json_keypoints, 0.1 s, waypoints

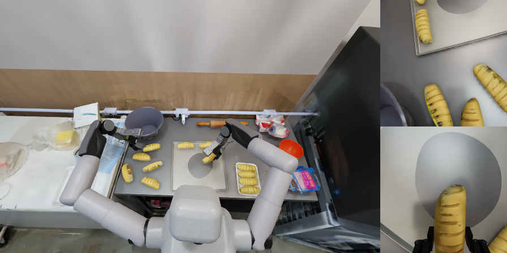R 448 -101 73, -13 24 -96, 74 67 6, 44. L 487 370 143, 20 -44 -88, -96 8 -26, 70. Camera -60 29 1018, 62 2 -78, 3 -100 0
{"right": {"points": [463.6, -129.4, 188.4, 424.5, -122.0, 70.8, 471.7, -79.7, 74.9]}, "left": {"points": [463.3, 422.3, 248.3, 443.9, 373.1, 131.6, 530.3, 366.3, 154.6]}}

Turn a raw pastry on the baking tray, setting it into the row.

{"right": {"points": [493.7, -126.2, 192.6, 467.3, -99.7, 74.9, 524.2, -88.8, 78.9]}, "left": {"points": [444.6, 501.7, 192.9, 424.8, 451.8, 76.4, 511.9, 444.9, 99.7]}}
